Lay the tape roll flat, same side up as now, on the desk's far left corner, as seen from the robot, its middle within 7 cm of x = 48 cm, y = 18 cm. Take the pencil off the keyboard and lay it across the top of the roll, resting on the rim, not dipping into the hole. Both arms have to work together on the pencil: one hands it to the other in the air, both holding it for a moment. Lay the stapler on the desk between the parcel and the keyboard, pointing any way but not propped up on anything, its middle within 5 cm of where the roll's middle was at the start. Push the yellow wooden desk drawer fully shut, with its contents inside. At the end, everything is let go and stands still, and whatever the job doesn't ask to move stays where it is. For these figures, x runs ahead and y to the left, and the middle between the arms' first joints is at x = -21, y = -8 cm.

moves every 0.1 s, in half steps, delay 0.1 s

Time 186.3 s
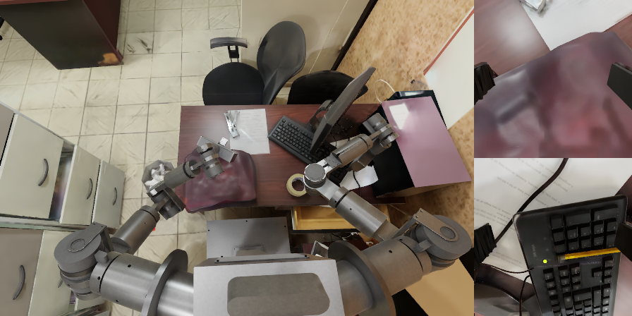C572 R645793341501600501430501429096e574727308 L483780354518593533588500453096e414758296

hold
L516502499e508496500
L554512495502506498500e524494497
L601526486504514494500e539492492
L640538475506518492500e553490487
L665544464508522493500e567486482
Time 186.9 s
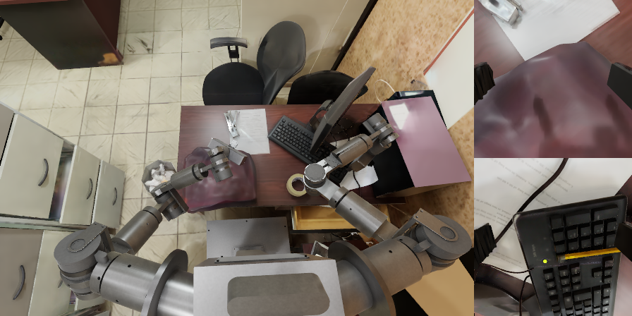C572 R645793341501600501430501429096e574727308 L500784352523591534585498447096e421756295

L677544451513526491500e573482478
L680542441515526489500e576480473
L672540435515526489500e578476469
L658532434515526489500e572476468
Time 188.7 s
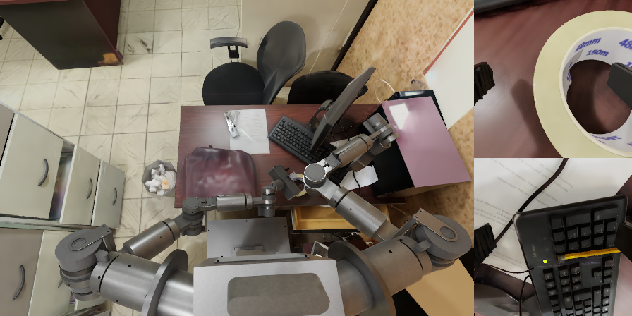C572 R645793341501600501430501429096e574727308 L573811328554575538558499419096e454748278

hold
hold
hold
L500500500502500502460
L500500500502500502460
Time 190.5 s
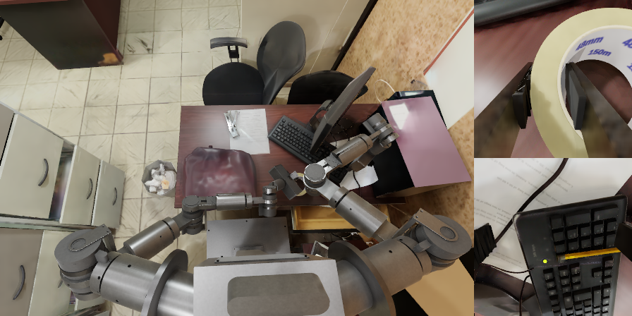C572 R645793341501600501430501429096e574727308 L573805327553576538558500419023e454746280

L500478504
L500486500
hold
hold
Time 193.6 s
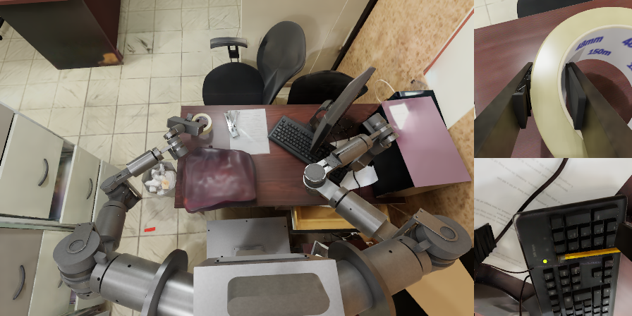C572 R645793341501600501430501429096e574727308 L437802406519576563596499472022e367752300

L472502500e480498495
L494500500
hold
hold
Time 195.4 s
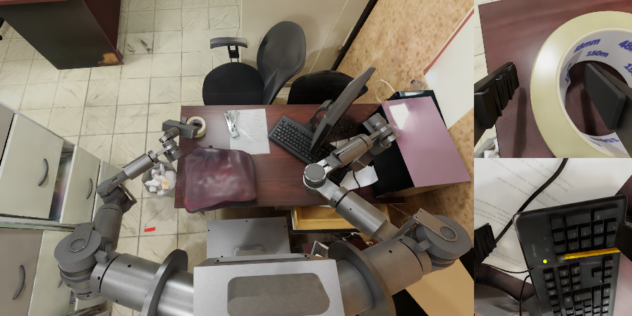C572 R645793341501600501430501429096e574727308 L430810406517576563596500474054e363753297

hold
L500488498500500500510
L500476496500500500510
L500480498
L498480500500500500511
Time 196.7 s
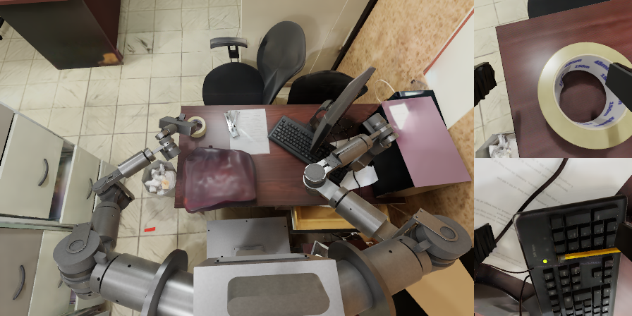C572 R645793341501600501430501429096e574727308 L430798404517576563597500474094e360750299

L500494500
hold
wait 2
L506498506502498500500e508504500
L525494522504494498500e536512506
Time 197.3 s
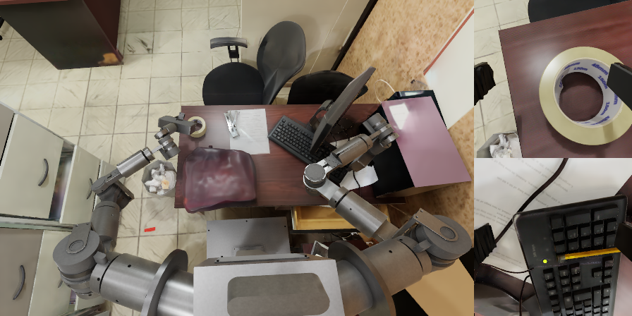C572 R645793341501600501430501429096e574727308 L430796404517576563597500474095e362750299

L550492537506490496500e573520513
L576494543508484497500e605526513
L596498538508482495500e632526508
L611506525506482494500e648524497
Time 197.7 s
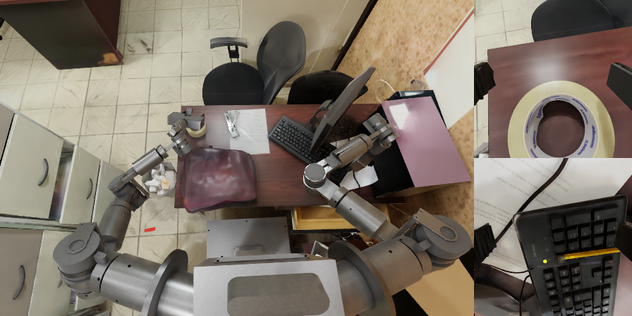C572 R645793341501600501430501429096e574727308 L442795413511571569599499484095e379754301

L622516504502482496500e659516488
L631522482498484498500e660506476
L633526462496486500500e652498465
L627526448496492500500e635492458
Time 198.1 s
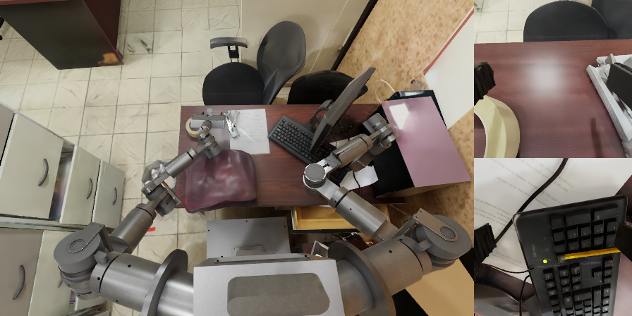C572 R645793341501600501430501429096e574727308 L467798413502570571600498498095e411757298

L612522445496496502500e611490459
L587518449e584488465
L554510467498498502500e547492479
L519504487e518494493
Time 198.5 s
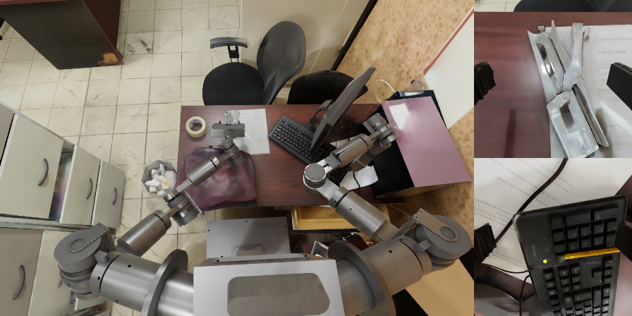C572 R645793341501600501430501429096e574727308 L488803402499572569600500502095e433755290

L504498498
hold
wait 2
L504514506e502496502
L507544520e514484507
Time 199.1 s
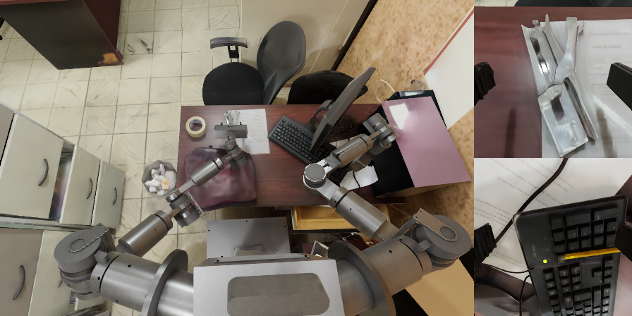C572 R645793341501600501430501429096e574727308 L489804402498572569600500503095e436753290

L504562526e524476507
L499546518e518482505
L498516508e506494502
hold
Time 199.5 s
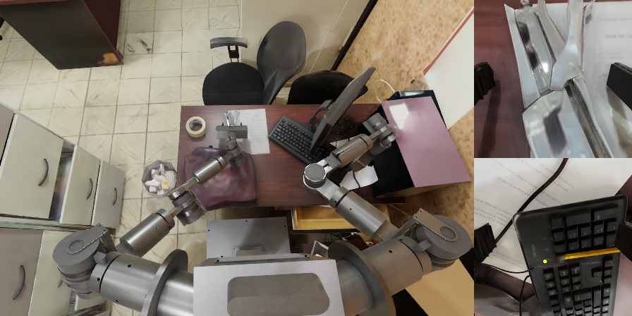C572 R645793341501600501430501429096e574727308 L490814406498572569600500503095e440749291

hold
hold
hold
L500500500500500498460
L500500500500500498460
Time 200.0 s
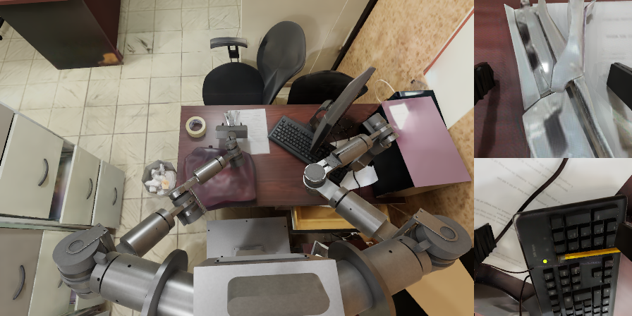C572 R645793341501600501430501429096e574727308 L490814406498572569600500503082e440749291

L498502500500500500460
L500500500500500500460
L500500500500500500460
L500500500500500500460
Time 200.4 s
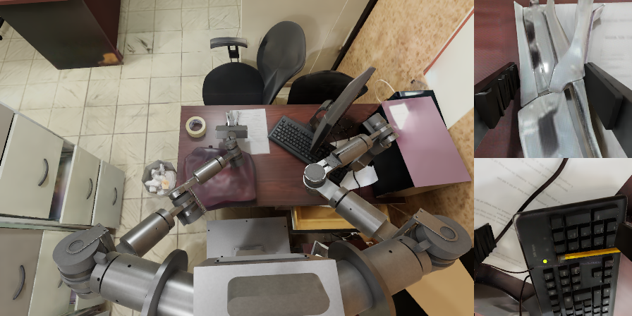C572 R645793341501600501430501429096e574727308 L490813406498572569600500503052e439749291

L500500498500500500460
L500490498
L500478500
L500474498
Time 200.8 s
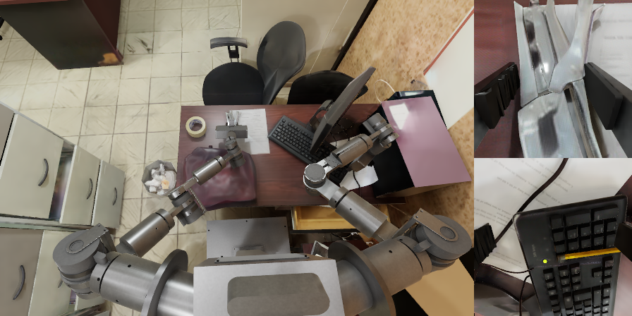C572 R645793341501600501430501429096e574727308 L490812406498572569600500503052e439750291

L500474494
L500476492
L500478494
L500488496e486502507
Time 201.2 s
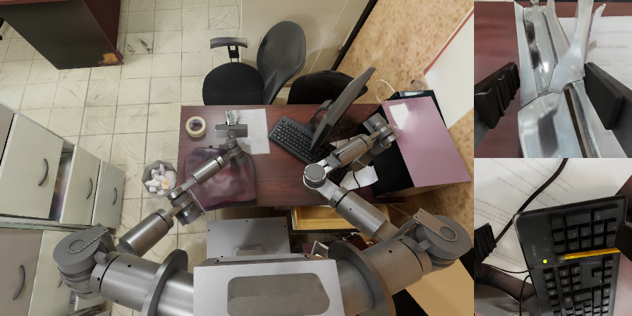C572 R645793341501600501430501429096e574727308 L490807404498572569600500503052e437751291

Le487500509
L498498502
hold
hold
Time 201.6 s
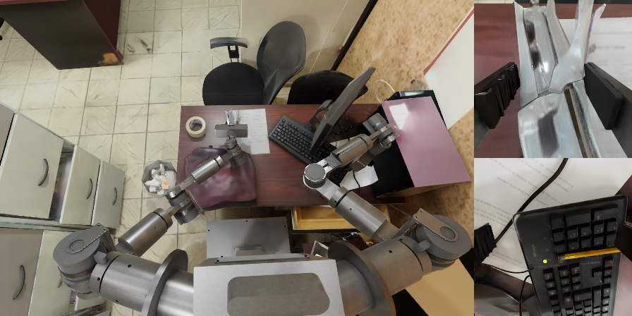C572 R645793341501600501430501429096e574727308 L490806404498572569600500503052e436751292

L531486490500508500490e502500498
L603452456500530498490e510498493
L674418411500554494490e519500485
L698402374500564494490e523498483
L675408367502560496490e523496485
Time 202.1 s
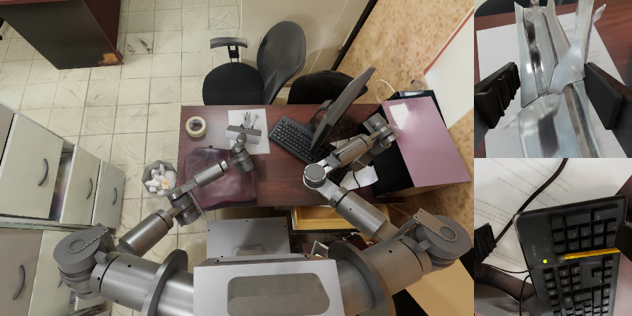C572 R645793341501600501430501429096e574727308 L517793390520572566596498473052e438751290

L610438405504542498490e517498489
L540478462502516500490e506498496
L506498494
hold
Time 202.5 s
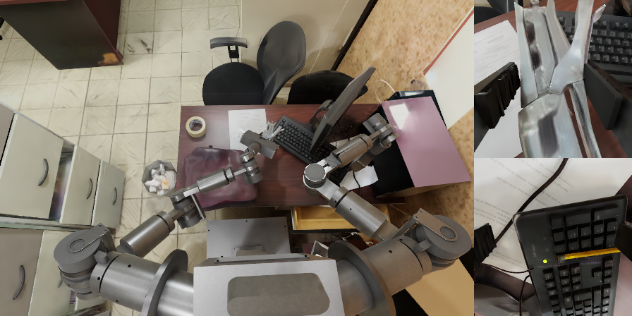C572 R645793341501600501430501429096e574727308 L537783374537571560587497451052e441751288

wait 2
L513504487500504500490e502500498
L549518451502516500490e507502490
L588536405504530502490e513506483
L610552367502540504490e520506475
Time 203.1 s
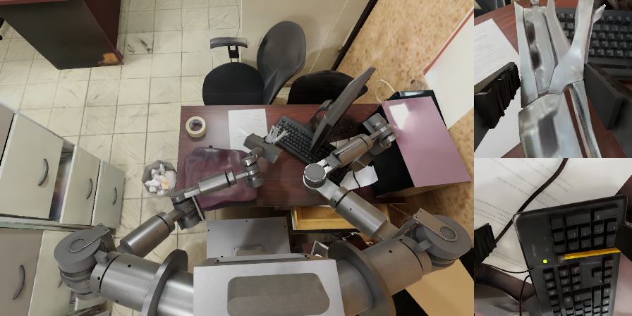C572 R645793341501600501430501429096e574727308 L544785366542570557582498443052e442751287

L614562339502544504490e522506471
L603568326500544504490e520508469
L582568335498540504490e518508471
L556554365500532502490e513506477
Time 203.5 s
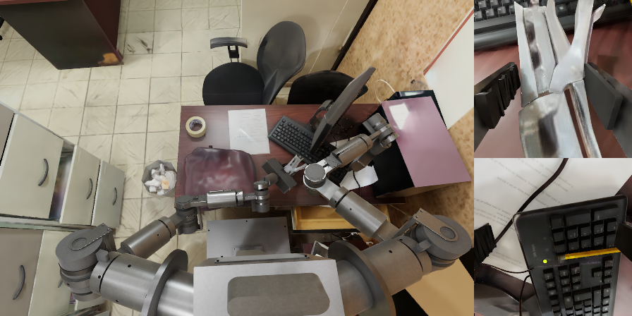C572 R645793341501600501430501429096e574727308 L568799331557571541559500419052e446753281

L529534416500518502490e507504484
L510514469500506502490e506500492
L502502496
hold
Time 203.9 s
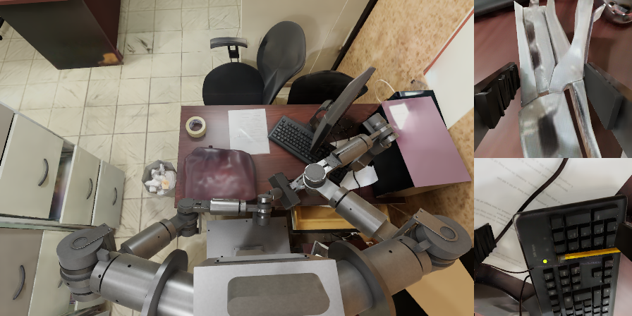C572 R645793341501600501430501429096e574727308 L574805316560572534549500413052e447754278

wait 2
L500512500
L500524500
L500520498
L500520498
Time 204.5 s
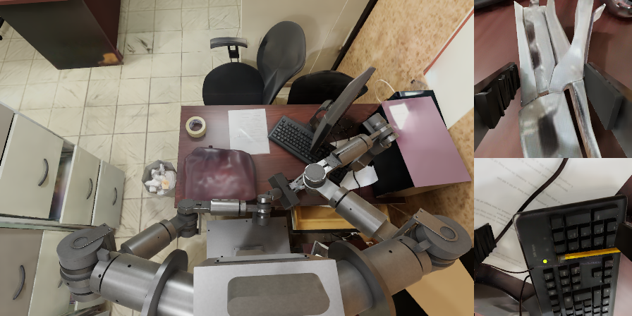C572 R645793341501600501430501429096e574727308 L574808316560572534549500413052e447754278

L500526500e499494510
L500522500e499490514
L498514504
L500512500
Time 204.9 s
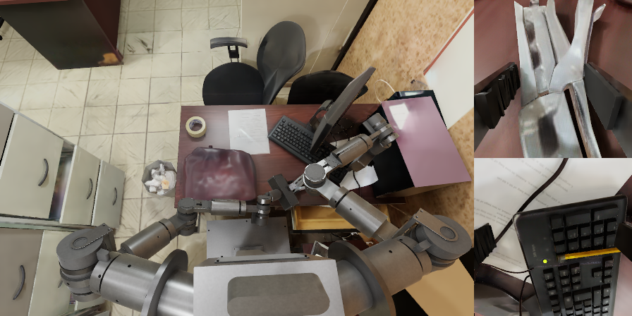C572 R645793341501600501430501429096e574727308 L574812315560572534549500413052e448753278

L500508500500500500515
L500502500500500500515
L500500500500500500508
hold
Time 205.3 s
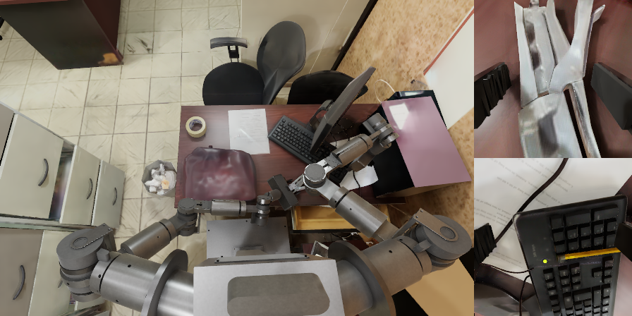C572 R645793341501600501430501429096e574727308 L574814316560572534549500413067e448754278

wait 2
L498488500
L496476498
L498482500
L498482500500500500492e495486524
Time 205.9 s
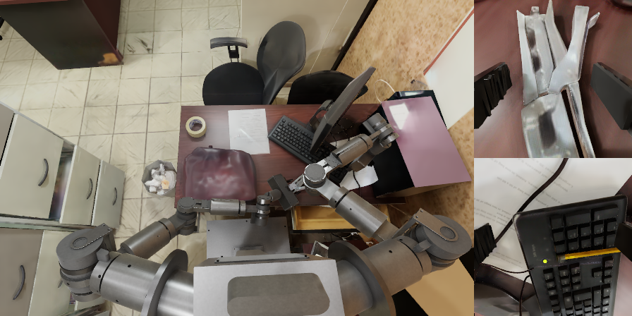C572 R645793341501600501430501429096e574727308 L574811315560572534549500413067e447753279

L496474498500500500492e494482530
L496480502
L494482500500500500468
L492476498500500500469
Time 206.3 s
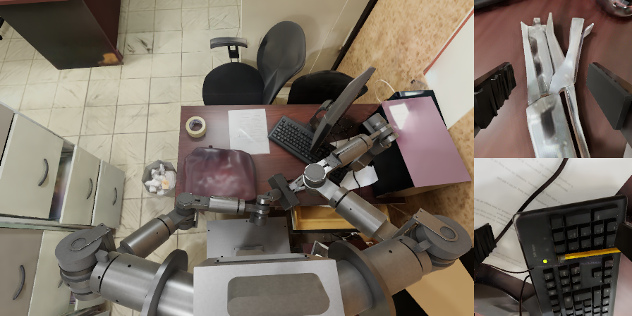C572 R645793341501600501430501429096e574727308 L573806315560572534549500413049e446751283

L494480498500500500491
L494482498500500500468
L492476498500500500470e493486522
L494484498500500500495e495486522
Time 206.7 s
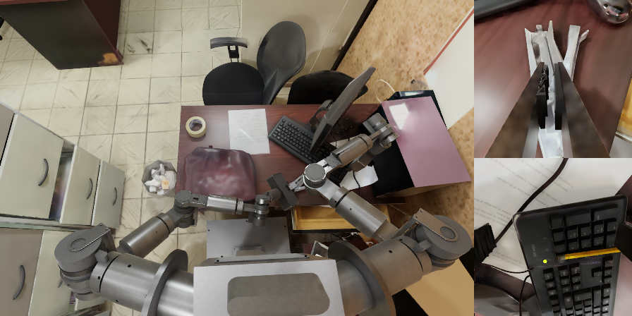C572 R645793341501600501430501429096e574727308 L572802314560572534549500413002e444750285

L498494502
hold
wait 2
L507500488500506500500e502498502
L523500455504522500500e506490506
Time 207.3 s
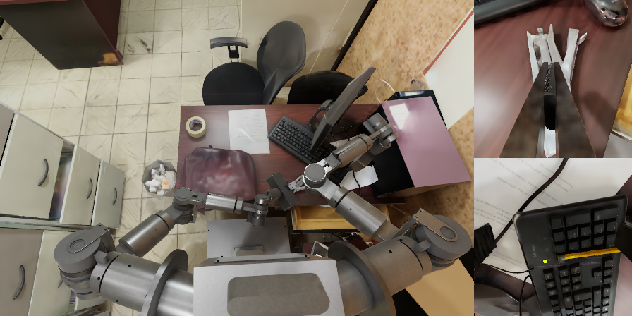C572 R645793341501600501430501429096e574727308 L571800313561572533548500412000e444748288

L535504416508540500500e509480513
L539510384512554503500e513470517
L530520364514564505500e517464519
L511534352514568503500e517460521
